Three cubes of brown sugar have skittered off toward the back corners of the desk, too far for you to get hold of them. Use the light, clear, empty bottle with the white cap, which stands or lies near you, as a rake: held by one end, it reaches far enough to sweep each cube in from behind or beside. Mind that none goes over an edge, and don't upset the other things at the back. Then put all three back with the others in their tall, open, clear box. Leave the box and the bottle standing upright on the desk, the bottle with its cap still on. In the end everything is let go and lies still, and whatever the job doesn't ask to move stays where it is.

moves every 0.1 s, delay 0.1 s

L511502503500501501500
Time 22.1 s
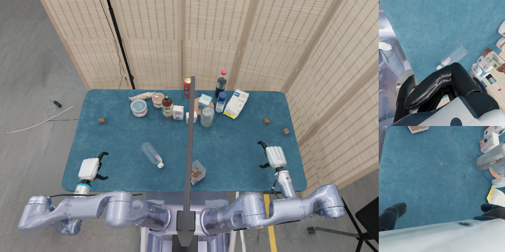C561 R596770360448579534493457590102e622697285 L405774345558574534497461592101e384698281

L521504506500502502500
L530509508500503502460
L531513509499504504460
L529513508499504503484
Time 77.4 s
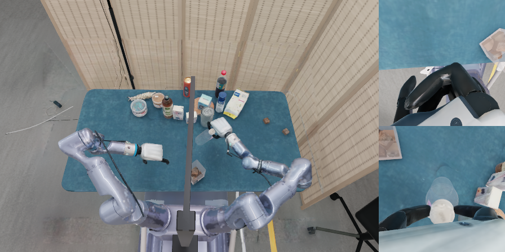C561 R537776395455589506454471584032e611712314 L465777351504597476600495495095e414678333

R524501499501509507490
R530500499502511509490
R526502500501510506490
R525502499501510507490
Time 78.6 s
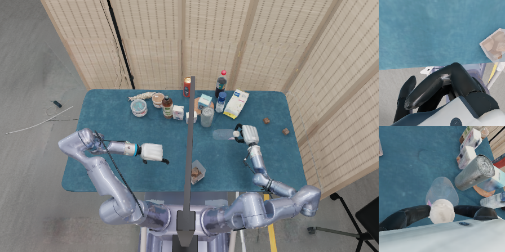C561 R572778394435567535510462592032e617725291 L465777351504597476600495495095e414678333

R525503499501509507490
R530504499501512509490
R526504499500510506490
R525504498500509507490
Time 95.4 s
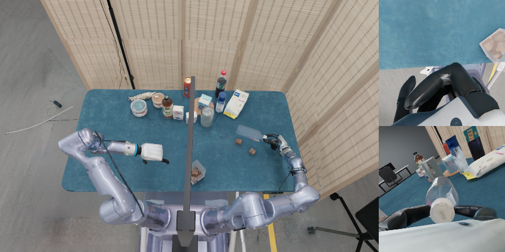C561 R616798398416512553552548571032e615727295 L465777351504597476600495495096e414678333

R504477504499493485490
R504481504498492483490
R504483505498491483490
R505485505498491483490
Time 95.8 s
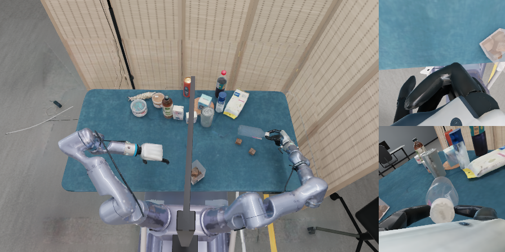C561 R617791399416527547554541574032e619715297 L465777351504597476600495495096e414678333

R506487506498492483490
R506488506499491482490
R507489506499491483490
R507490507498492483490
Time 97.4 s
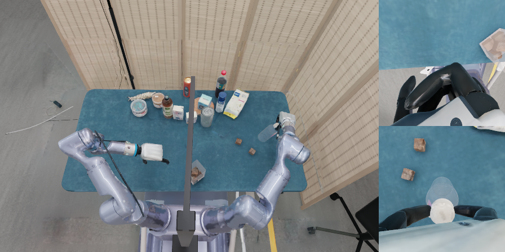C561 R629779407471595507532503595032e596684328 L465777351504597476600495495097e414678333

R503502506499494487490
R501505505499495491490
R501505504499496493490
R500504503500498496490
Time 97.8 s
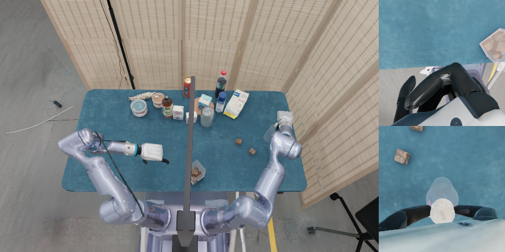C561 R631780409488599503524500597032e591686331 L465777351504597476600495495097e414678333

R499505503
R499506502
R500505501
R500502501500500500535
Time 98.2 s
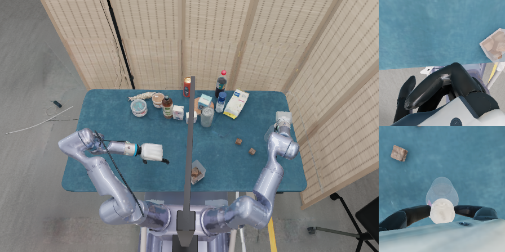C561 R631782409490599503523499597032e590688333 L465777351504597476600495495097e414678333

R499501500500500500535
R499501500500500500522
R499501501500500500506
hold
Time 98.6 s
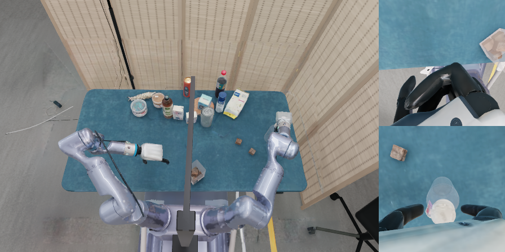C561 R631783409490599503523499597054e590688333 L465777351504597476600495495097e414678333

hold
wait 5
R499488500
R498477499
R484481499501500500507
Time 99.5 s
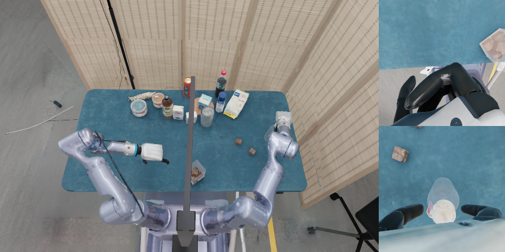C561 R631780409490599503523499597054e589686333 L465777351504597476600495495097e414678333

R470494496500500501507
R470500496500500502505
R474505497
R471513496501500501500
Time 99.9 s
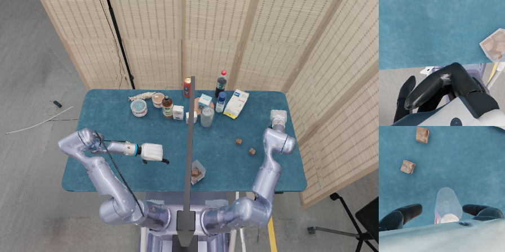C561 R621777408489599503523499597058e583681334 L465777351504597476600495495097e414678333

R466517495500499503500
R480509498
R481511499501500502500
R476518497
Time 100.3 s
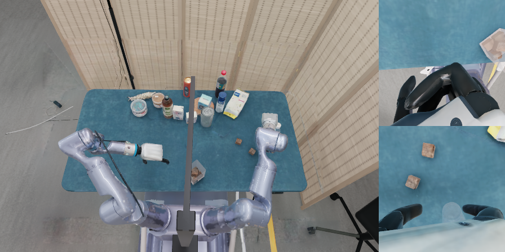C561 R610782407487599503522500597058e578683337 L465777351504597476600495495097e414678333

R469525495500499503500
R482513498
R485514499501500503500
R480520498502500504500
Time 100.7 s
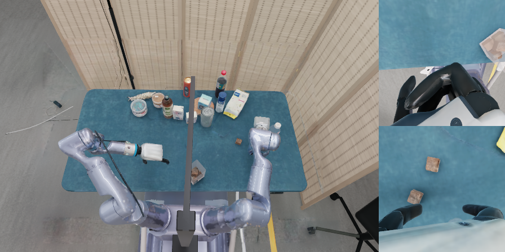C561 R601790405484599504521500598058e574688339 L465777351504597476600495495097e414678333

R479521495500499504500
R483520496501499505500
R482523498502500507500
R481526496500499507500
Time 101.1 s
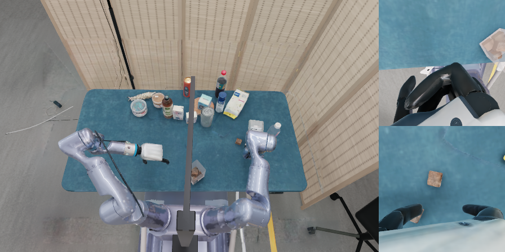C561 R593798404477597505521499598058e574694341 L465777351504597476600495495097e414678333

R484521498501499506500
R492511499501499503500
R493511498500499502500
R492512500501500503500
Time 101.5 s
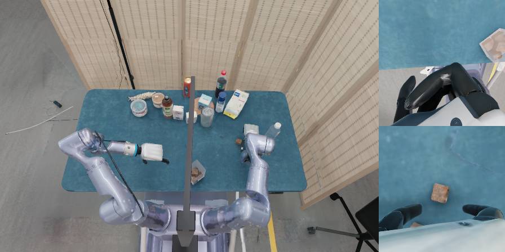C561 R588805403471596505519500598058e575701341 L465777351504597476600495495097e414678333

R493511498501500503500
R495508499
R496507500501500502500
R495508499
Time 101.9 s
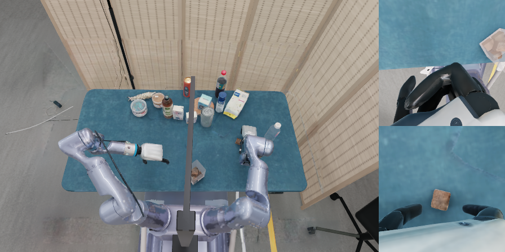C561 R585809403468595506519500598058e575705341 L465777351504597476600495495097e414678333

R498506499
R497505500
R498506500
R498506500500500501500
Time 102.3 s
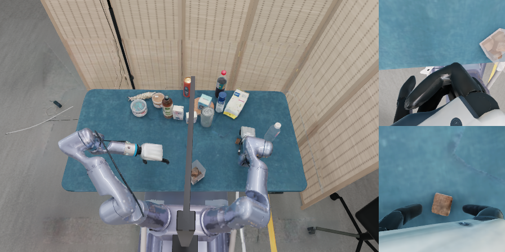C561 R584812403467594506519500598058e575707341 L465777351504597476600495495097e414678333

R499505499
R499503499
R499502499
hold
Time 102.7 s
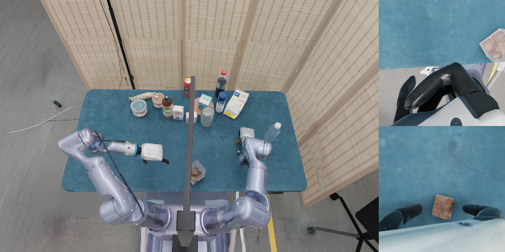C561 R584814403467594506519500598058e575709341 L465777351504597476600495495097e414678333

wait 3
R500508500
R500515501
R499516499
R500513499
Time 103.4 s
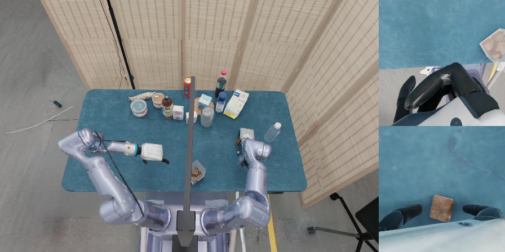C561 R584817403467594507519500598058e575713340 L465777351504597476600495495097e414678333

R500507499500500500460
R500502499500500500460
R500500500500500500465
R500500500500500500475
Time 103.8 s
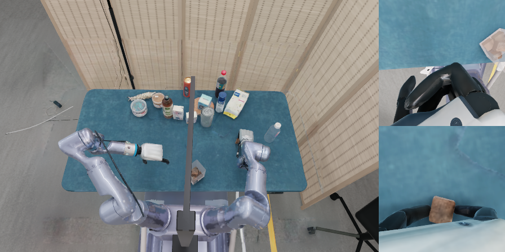C561 R584820403466594507519500598032e575715340 L465777351504597476600495495097e414678333

R500500500500500500475
R501500500500500500475
R498489498
R494479496500499500490
R483471491501495500490
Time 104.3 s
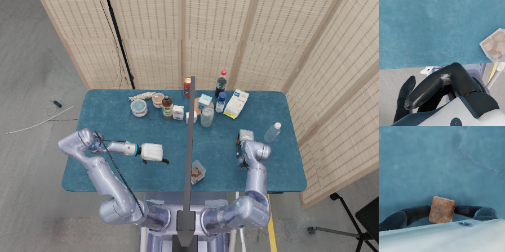C561 R583818401466594506519500598032e575712340 L465777351504597476600495495097e414678333

R475470484501491500490
R469471479500487501490
R468471477501485500490
R470476479501484500490
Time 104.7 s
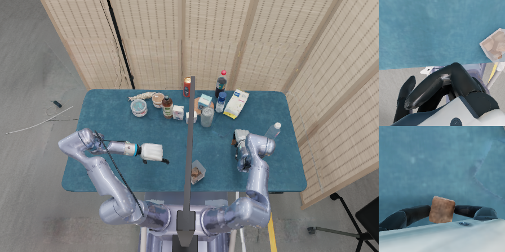C561 R573806394465594501505500600032e576701341 L465777351504597476600495495097e414678333

R473480481501484501490
R482485487501489500490
R481487486501489500490
R476486483501486500490
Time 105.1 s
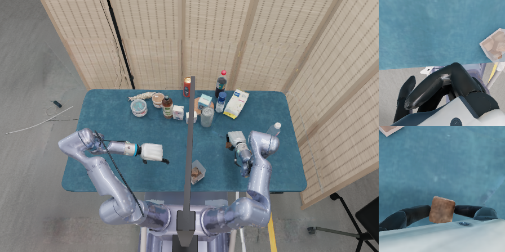C561 R563799386465594495485499599032e577695340 L465777351504597476600495495097e414678333

R481489487500488500490
R481489487500488500490
R477488482501486500490
R479490484501489501490
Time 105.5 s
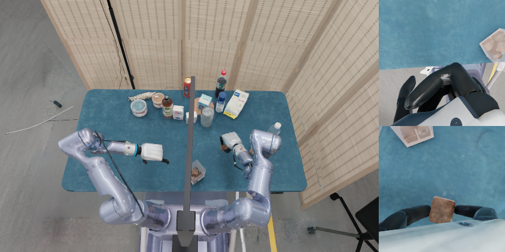C561 R554794380467594489467499594032e577691339 L465777351504597476600495495097e414678333

R480491485500489501490
R477490482500486500490
R479492485501488500490
R479493485501488500490
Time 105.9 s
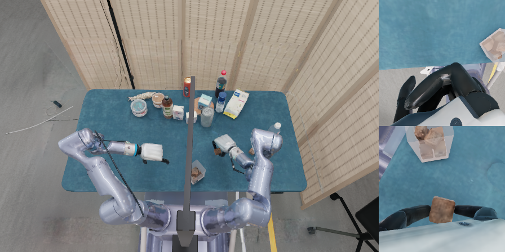C561 R546791373468593484452498588032e577688339 L465777351504597476600495495097e414678333

R476492482500485500490
R482494486500489500490
R484497487500489500490
R479496483501484500490
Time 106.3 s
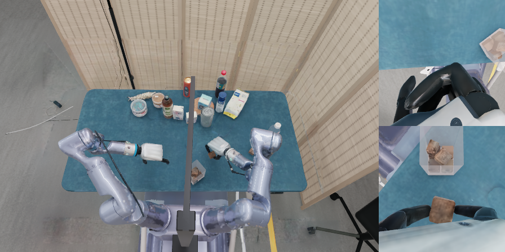C561 R537788366471593479436497577032e575686339 L465777351504597476600495495097e414678333

R476496482501481501490
R480498484500482500490
R482499486500482500490
R483499487501481500490
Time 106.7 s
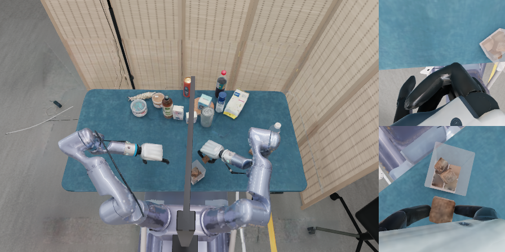C561 R528786360476593473419496559032e573685339 L465777351504597476600495495097e414678333

R485501488501481500490
R486502488501481500490
R488502489501482499490
R489502490500483499490
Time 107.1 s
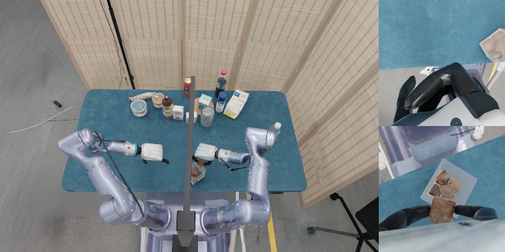C561 R521787355483594469407495535032e570685340 L465777351504597476600495495097e414678333

R493502494500489500490
R494502495501492500490
R494502494501493500490
R493501494500493500490
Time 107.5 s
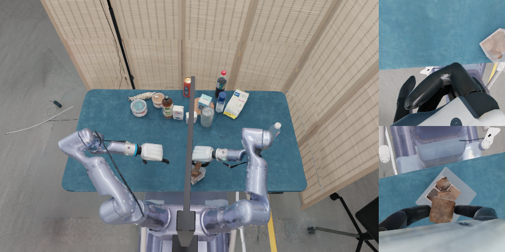C561 R518787353488594467402495521032e568686340 L465777351504597476600495495097e414678333

R494501496500495500490
R495502497500496500490
R495503496500497500490
R494502496500497501490
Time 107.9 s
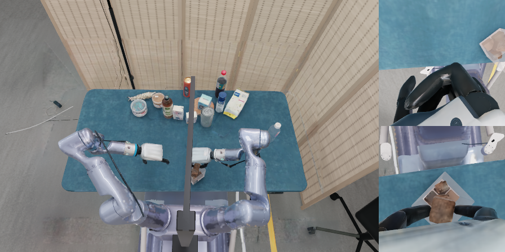C561 R516788351491594466401495514032e566687341 L465777351504597476600495495097e414678333

R496502497
R498501499
hold
hold
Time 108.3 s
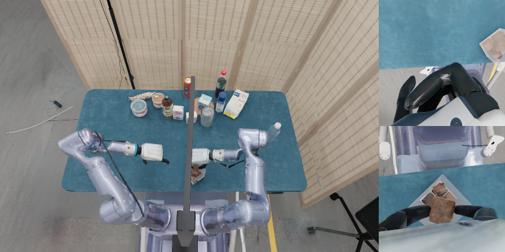C561 R515789350491594466401495511032e565689341 L465777351504597476600495495097e414678333

hold
R500508500
R500515500
R501517500
R501516501
R501515501
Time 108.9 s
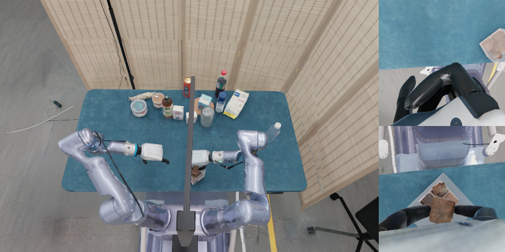C561 R515794350491594466401494511032e566693342 L465777351504597476600495495097e414678333

R500513501
R500510501
R500508501
R501504501500500499519
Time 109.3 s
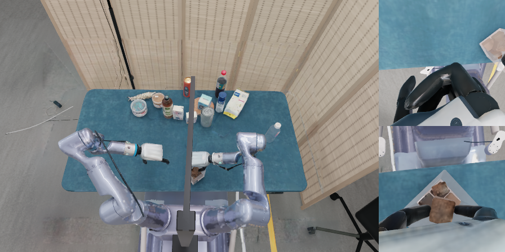C561 R515799350491594466401494511032e566698343 L465777351504597476600495495097e414678333

R501501501500500499519
R500500501501500500514
R500500500501500500505
hold
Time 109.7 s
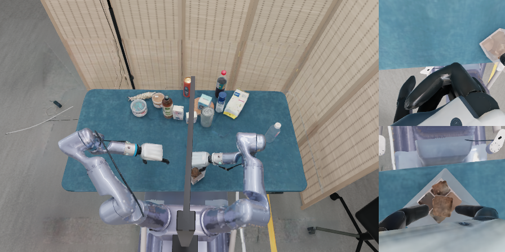C561 R515800350491594467401495511038e566698343 L465777351504597476600495495097e414678333

hold
hold
R500489500
R500477500
R511473506
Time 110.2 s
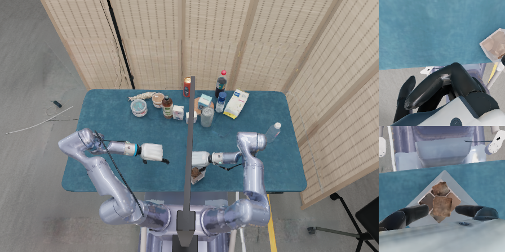C561 R515797350491594467401495511038e567696342 L465777351504597476600495495097e414678333

R523475509
R531485512501501499523
R533494513502501499523
R534498513502502498511
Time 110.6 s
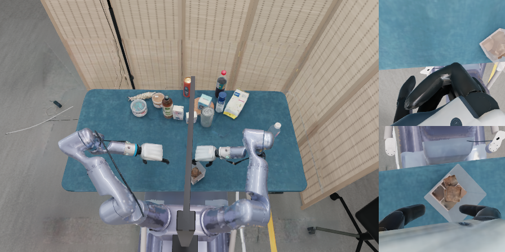C561 R524788354491594467401495512053e570689340 L465777351504597476600495495097e414678333

R521498507
R521500507501501499500
R528501510502502499500
R536502513503503498500
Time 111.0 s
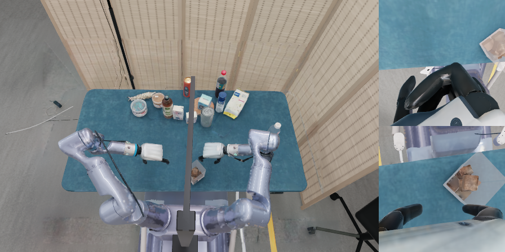C561 R534788359492595470401496515058e575689339 L465777351504597476600495495097e414678333

R521501506
R521503507501503499500
R527504510502504499500
R534506513503505498500
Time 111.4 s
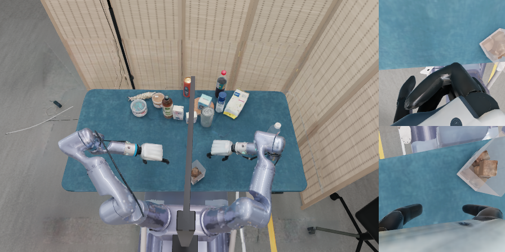C561 R543788362492596472402497518058e580691338 L465777351504597476600495495097e414678333

R521503507502503499500
R521505507503503498500
R527506511504505498500
R533508513504507497500
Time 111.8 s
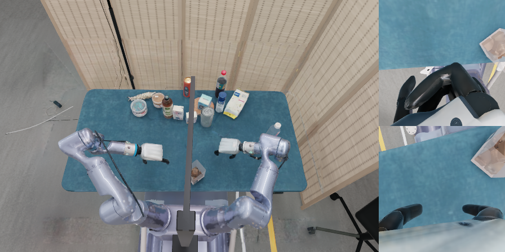C561 R556790368493597478403499525058e586694336 L465777351504597476600495495097e414678333

R519505507503504498500
R518506507503504498500
R526509511505506498500
R532511512505507497500
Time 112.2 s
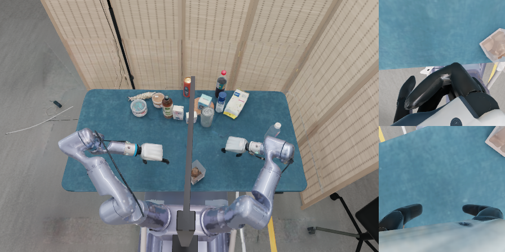C561 R566793372495598483405500532058e591697334 L465777351504597476600495495097e414678333

R530512511505508497500
R530513513506509496500
R527512510505508497500
R526513510506509497500
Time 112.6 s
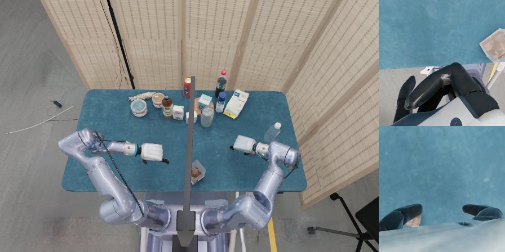C561 R577797376498600491409502541058e596702331 L465777351504597476600495495097e414678333

R528515511507510496500
R519511506504507497500
R517510507504507497500
R521512510506509497500
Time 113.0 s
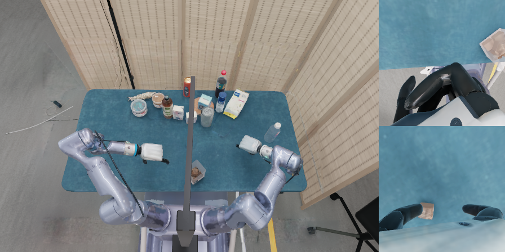C561 R588802381503600500415502553058e600707328 L465777351504597476600495495097e414678333

R523515507506509497500
R520513507506508497500
R511508504503505498500
R509507503502504499500
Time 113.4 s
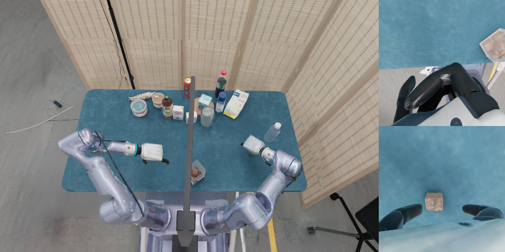C561 R596807384508599508422501562058e602713325 L465777351504597476600495495097e414678333

R510508504503504499500
R509508502502503499500
R507507502502503499500
R506506503502503499500
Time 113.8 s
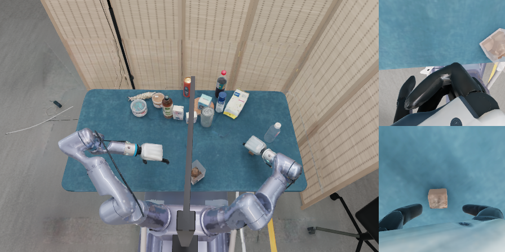C561 R599810386510599511425500566058e603716323 L465777351504597476600495495097e414678333

R506506501
R505504502
R504505501500501499500
R503506500
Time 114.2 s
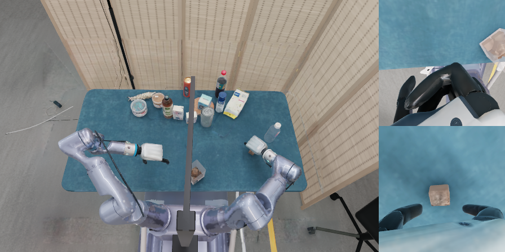C561 R602812387511599512426500568058e603719322 L465777351504597476600495495097e414678333

R504506501
R503505501501501500500
R501504499
R500502499
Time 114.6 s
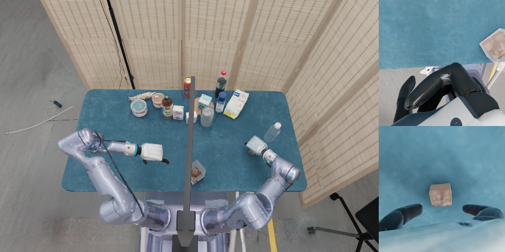C561 R603813388511599513427500568058e603721322 L465777351504597476600495495097e414678333

hold
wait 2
R501508500
R501516500
R500517498
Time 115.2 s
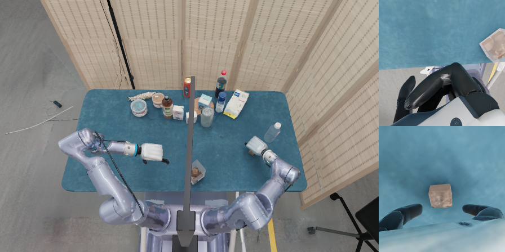C561 R603815388511598513427499569058e603724321 L465777351504597476600495495097e414678333

R499513498
R500506499500499499460
R500503499499499499460
R500501500500500500466
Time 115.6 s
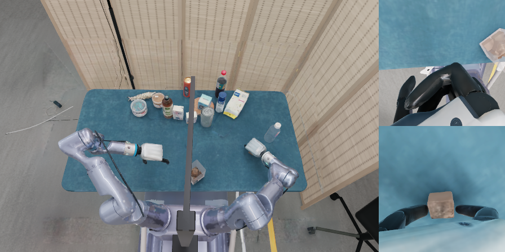C561 R603820388512598513427500569036e602729319 L465777351504597476600495495097e414678333

R499501500500500500475
R499501499500500500475
R500500499499500500475
R496490497
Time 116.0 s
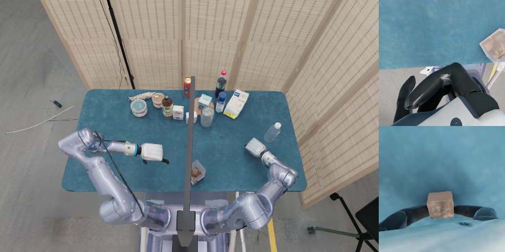C561 R603820388512598513427500569031e602728319 L465777351504597476600495495097e414678333

R492480496
R479471495501498501490
R468468491501497501490
R458468487501496502490
